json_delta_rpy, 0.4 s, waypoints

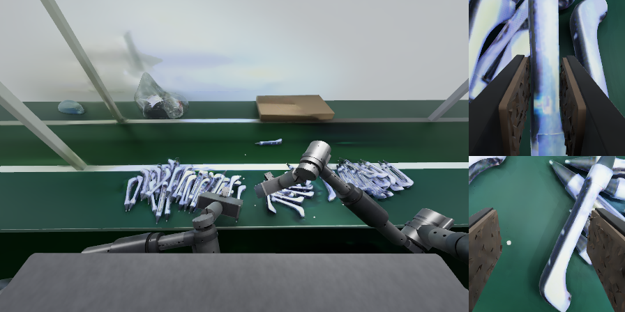R 444 -133 107, 39 17 -91, 39 -92 0, 46. L 428 29 72, 64 -17 -75, -25 -97 0, 15. Base. Camera 84 1 695, 69 0 -73, 0 -100 0

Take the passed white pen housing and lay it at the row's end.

{"right": {"position": {"x": -3.9, "y": -6.9, "z": -7.9}, "rotation": {"roll": 0.0, "pitch": 0.0, "yaw": -7.8}}, "left": {"position": {"x": -3.5, "y": -0.3, "z": -10.3}, "rotation": {"roll": -0.3, "pitch": 0.4, "yaw": 1.2}, "grip": 0.13}, "base": {"forward": -0.1, "left": 0.0, "turn_left": 0.0}}
